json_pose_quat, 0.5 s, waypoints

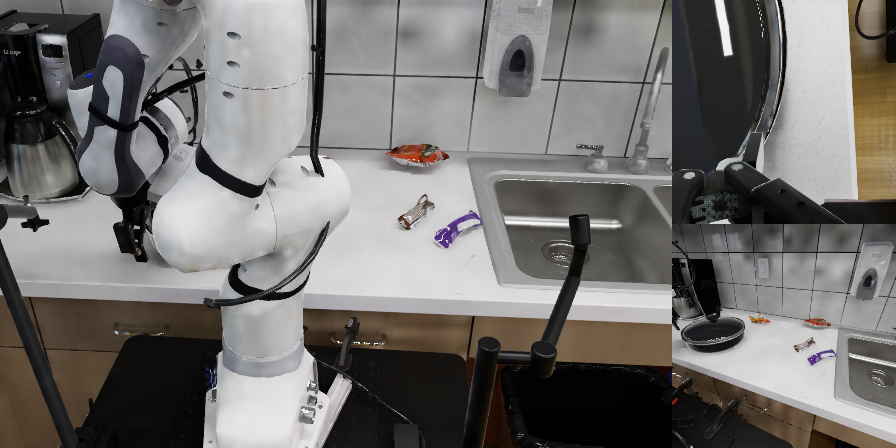R 288 252 274, 19 -9 -98, -97 10 -20, 87. Camera -715 -143 950, 85 5 -52, 7 -100 1
{"arm": {"position": [0.288, 0.252, 0.274], "rotation": [0.041, -0.662, 0.742, -0.098], "gripper": 0.087}}

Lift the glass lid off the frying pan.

{"arm": {"position": [0.453, 0.179, 0.387], "rotation": [-0.001, -0.827, 0.563, 0.003]}}
